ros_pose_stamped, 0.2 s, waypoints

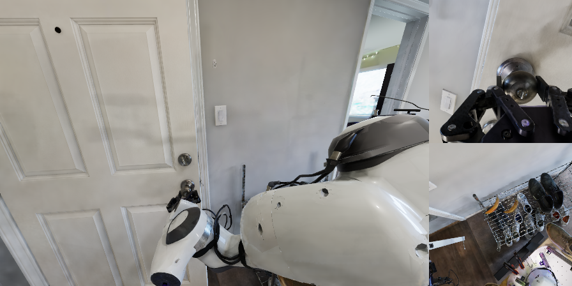R 584 421 133, 86 -52 -1, 50 83 -27, 54. Camera 52 611 516, 80 -54 -27, -57 -82 -4
pose: {position: {x: 0.5842, y: 0.4206, z: 0.1331}, orientation: {x: 0.096, y: 0.705, z: -0.279, w: 0.645}}
gripper: {position: 0.0539}

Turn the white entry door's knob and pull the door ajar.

pose: {position: {x: 0.5823, y: 0.4216, z: 0.1326}, orientation: {x: 0.099, y: 0.699, z: -0.279, w: 0.651}}
gripper: {position: 0.0214}
